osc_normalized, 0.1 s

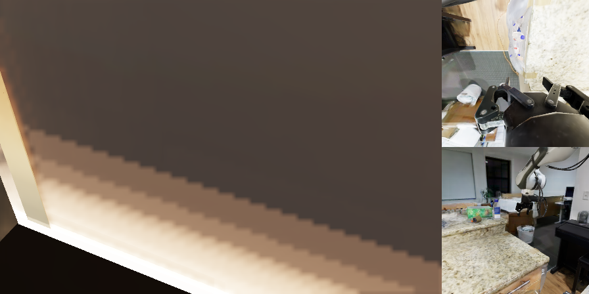R 638 -106 189, 23 1 -97, 0 100 1, 88. Camera 129 945 849, 31 -68 -66, -91 -41 0

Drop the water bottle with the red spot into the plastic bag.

[-0.001, 0.001, 0.047, 0.000, 0.000, 0.000, -1.00]
